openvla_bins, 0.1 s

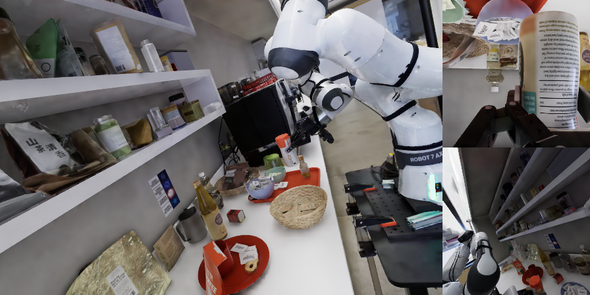R 295 6 1022, -64 70 32, -18 27 -94, 60. Camera 552, -37 -91 -20

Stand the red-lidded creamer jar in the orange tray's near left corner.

133 138 129 127 128 127 56
